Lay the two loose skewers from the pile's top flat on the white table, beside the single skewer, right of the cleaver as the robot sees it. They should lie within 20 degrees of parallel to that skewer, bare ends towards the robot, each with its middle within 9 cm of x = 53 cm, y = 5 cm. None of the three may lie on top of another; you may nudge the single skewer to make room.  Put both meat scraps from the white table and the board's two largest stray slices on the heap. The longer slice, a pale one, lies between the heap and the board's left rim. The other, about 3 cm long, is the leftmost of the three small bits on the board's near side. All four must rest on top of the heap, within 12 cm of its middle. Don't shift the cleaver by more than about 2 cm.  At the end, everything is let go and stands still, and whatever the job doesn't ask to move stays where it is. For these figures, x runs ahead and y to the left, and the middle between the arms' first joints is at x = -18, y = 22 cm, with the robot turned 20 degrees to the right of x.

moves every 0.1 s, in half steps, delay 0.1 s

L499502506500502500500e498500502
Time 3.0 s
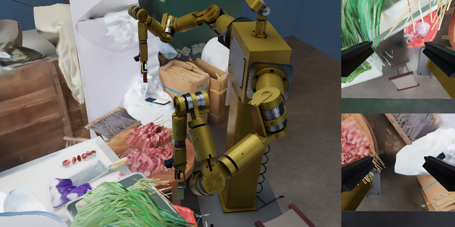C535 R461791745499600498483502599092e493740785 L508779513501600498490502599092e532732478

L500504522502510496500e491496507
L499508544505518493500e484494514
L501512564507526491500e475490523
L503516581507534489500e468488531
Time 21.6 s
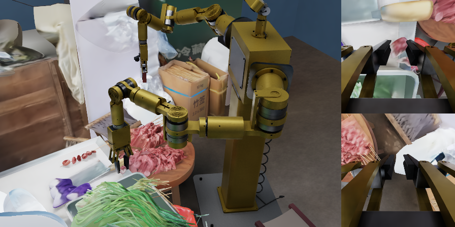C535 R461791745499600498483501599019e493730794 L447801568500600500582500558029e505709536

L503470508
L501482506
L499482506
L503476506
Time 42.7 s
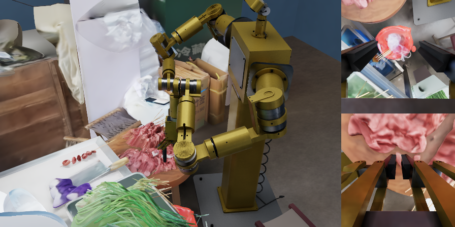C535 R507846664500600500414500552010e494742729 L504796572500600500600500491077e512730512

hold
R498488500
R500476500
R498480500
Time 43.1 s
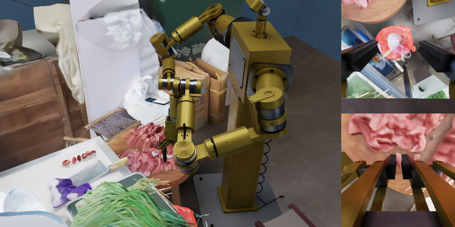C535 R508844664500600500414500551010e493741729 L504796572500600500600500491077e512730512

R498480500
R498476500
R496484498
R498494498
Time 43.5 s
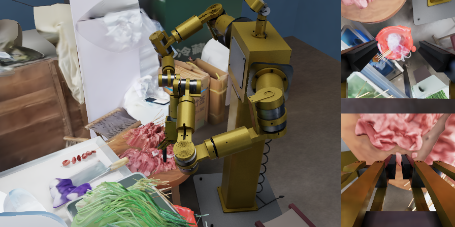C535 R507840664500600500414500551010e492739729 L504796572500600500600500491077e512730512

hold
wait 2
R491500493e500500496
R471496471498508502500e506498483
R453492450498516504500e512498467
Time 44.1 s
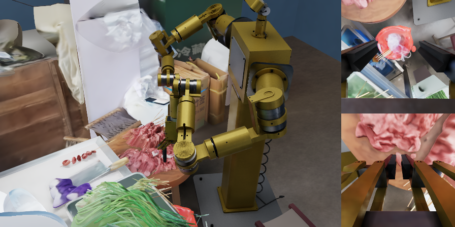C535 R504840662500600500416500554010e493739727 L504796572500600500600500491077e512730512

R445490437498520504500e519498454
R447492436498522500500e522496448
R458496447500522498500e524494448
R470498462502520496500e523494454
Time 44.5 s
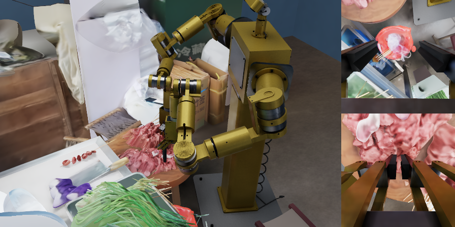C535 R492839651498600500426499567008e496738719 L504796572500600500600500491077e512730512

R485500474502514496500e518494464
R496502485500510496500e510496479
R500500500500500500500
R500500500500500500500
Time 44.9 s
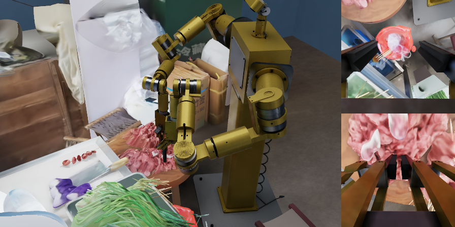C535 R490839647500600500430500571008e499737713 L504796572500600500600500491077e512730512

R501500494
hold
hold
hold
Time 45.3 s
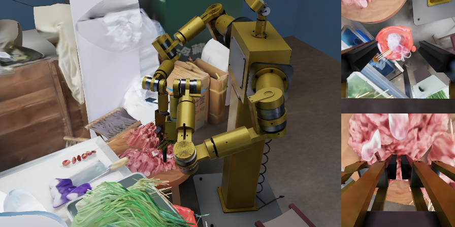C535 R490839647500600501431500572008e499737713 L504796572500600500600500491077e512730512

R505494511500500500514
R510486517500500500514
R510486519500500500510
R506490515
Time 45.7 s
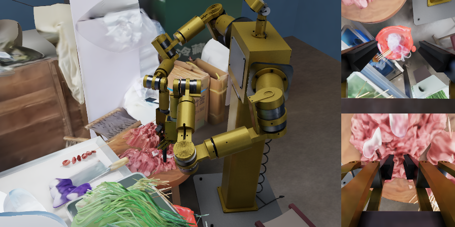C535 R492836649500600500431500572020e498737715 L504796572500600500600500491077e512730512

R505496513500504500500
R507498513500508500500
R507500513500510500500
R505500511500510500500
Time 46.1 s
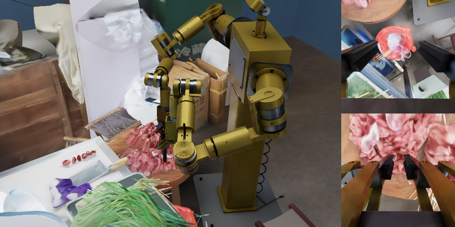C535 R493835651500600500435500576020e496738718 L504796572500600500600500491077e512730512

R507500511500508500500
R507500509500506500500
R503502506
R503500506500504500500
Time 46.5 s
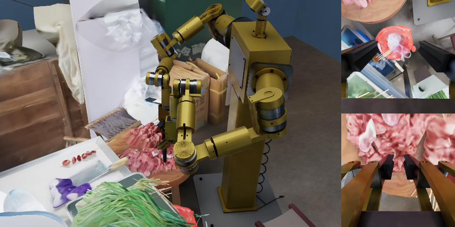C535 R494835653499600500438500578020e496739720 L504796572500600500600500491077e512730512

R505500509500506500500
R503500506500506500500
R503500506
R503500506500504500500
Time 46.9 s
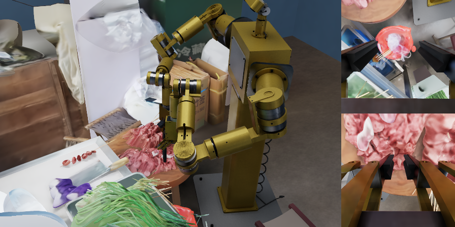C535 R494835654499600499441500581020e496739722 L504796572500600500600500491077e512730512

R504500504
R504502504500504500500
R504502504
R504500504500504500500
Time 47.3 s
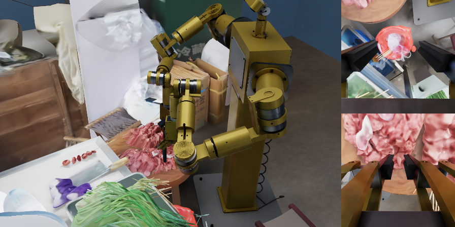C535 R495835655499600499443500582020e495740723 L504796572500600500600500491077e512730512

R503500506
R503500506500504498500
R504500504
R504500504500504500500
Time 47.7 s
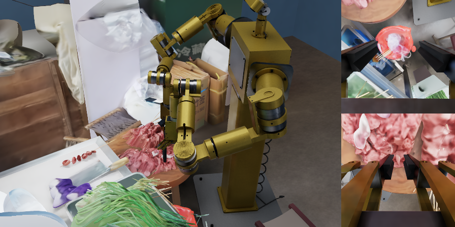C535 R495835656499600500446500584020e495740724 L504796572500600500600500491077e512730512

R504502504
R502502504
hold
hold
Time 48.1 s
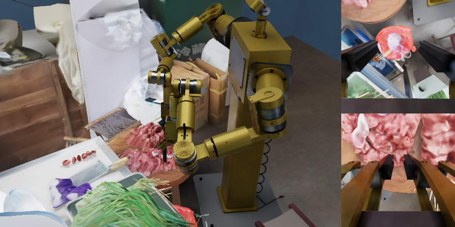C535 R496835656499600499447500585020e495741724 L504796572500600500600500491077e512730512

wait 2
R502502500501502508500
R504506498502502514500
R506508497502498514500
R508506497503498512500
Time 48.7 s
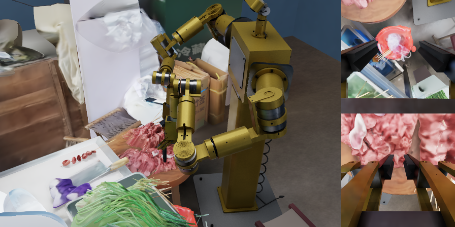C535 R496836657491600501449495586020e496741723 L504796572500600500600500491077e512730512

R506504499503498510500
R506504497501498510500
R506504497501498510500
R506504499501498508500
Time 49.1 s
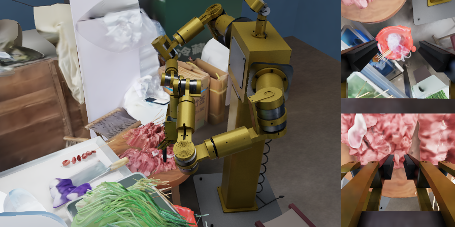C535 R497837657483599502449489585020e498742720 L504796572500600500600500491077e512730512

R504504498501500508500
R504504498501500508500
R504502498
R504502498502498504500
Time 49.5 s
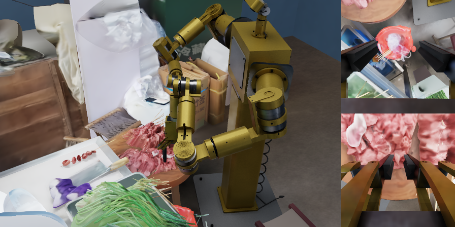C535 R497838656478598503449486585020e500743718 L504796572500600500600500491077e512730512

R502504500501500508500
R506504497501500508500
R506504499501498508500
R504504496501498508500
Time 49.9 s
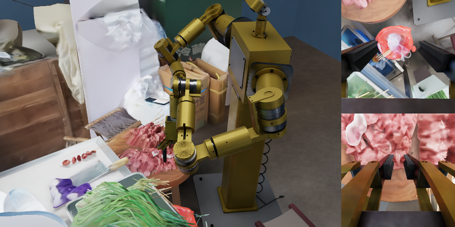C535 R497838656472596504450482585020e501744716 L504796572500600500600500491077e512730512

R504504498501500508500
R506502499501500508500
R504502498
R504502496
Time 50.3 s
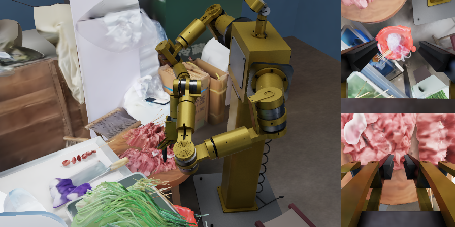C535 R498839656467594504451479585020e503745714 L504796572500600500600500491077e512730512

hold
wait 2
R498506500e502502498
R494518499504500502500e511504489
R492520501508500503500e516504484
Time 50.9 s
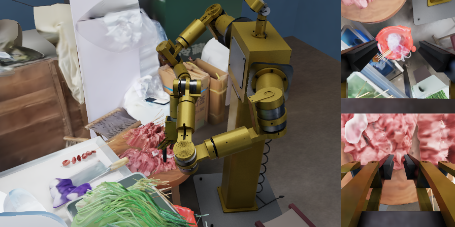C535 R497841656466594506452477585020e504745713 L504796572500600500600500491077e512730512

R498510500e509502491
R502504498
hold
hold
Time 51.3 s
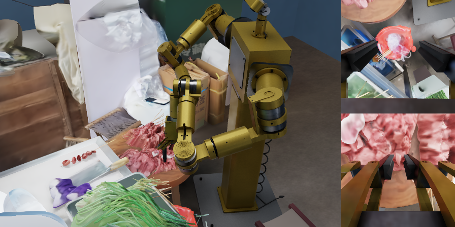C535 R497841656465594508451475584020e506745711 L504796572500600500600500491077e512730512

hold
R500502500500500500488
R500502500500500500488
R500502500498500500493
hold
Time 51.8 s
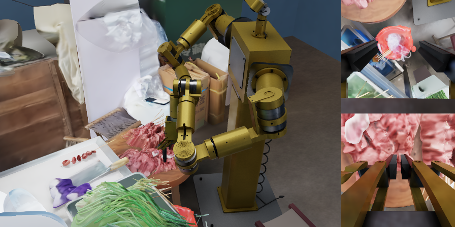C535 R498841655466594506451477584007e506745711 L504796572500600500600500491077e512730512

R498500504
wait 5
R498502504
hold
R502494502502500500513
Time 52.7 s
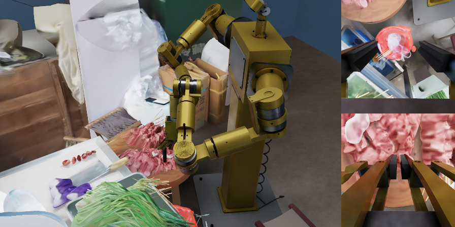C535 R498841655466594506451477584007e505745712 L504796572500600500600500491077e512730512

R504486502502500500513
R500488500493498495508
R498494500483496490500
R491496509481496488500
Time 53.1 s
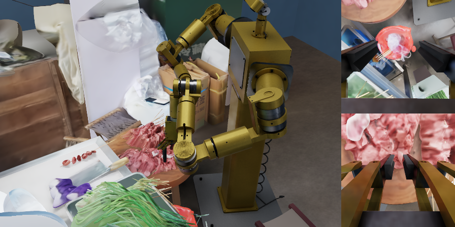C535 R499840656469595501448482584018e502745717 L504796572500600500600500491077e512730512

R489498511481496488500
R489500511491498495500
R491502511
hold
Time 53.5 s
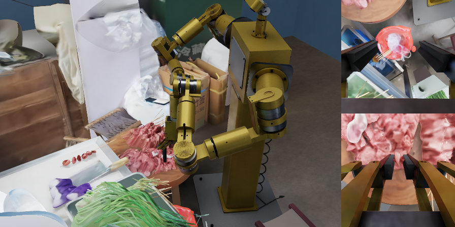C535 R497840657474596493446492584018e497746727 L504796572500600500600500491077e512730512

hold
R500504498e502502500
R500514498e504506500
R500518498e504508500
R502510500e502504500
hold
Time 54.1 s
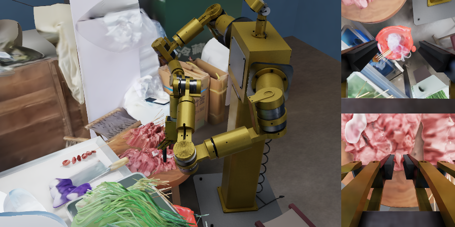C535 R497842657474596492446492584018e497746727 L504796572500600500600500491077e512730512

hold
hold
hold
R500500500500500500490
R500500500500500500490
